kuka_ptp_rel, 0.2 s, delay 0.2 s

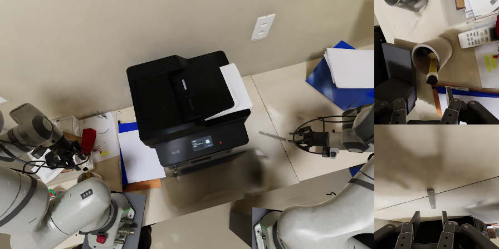R joints -28 60 -10 -105 65 114 12, 452 -489 60, 17 77 -61, -97 23 1, 41. L joints 42 16 5 -149 5 135 -57, 182 556 202, -39 -30 -87, 90 8 -43, 55. Camera 75 -13 1127, 35 9 -93, 11 -99 -5

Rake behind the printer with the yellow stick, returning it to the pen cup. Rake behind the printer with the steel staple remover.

R: PTP_REL {A1 0.06, A2 1.65, A3 0.75, A4 0.95, A5 0.67, A6 0.88, A7 -0.33}
R: GRIP(40.1)
L: PTP_REL {A1 0.13, A2 2.59, A3 0.28, A4 -0.50, A5 0.17, A6 3.07, A7 0.14}
L: GRIP(55.3)
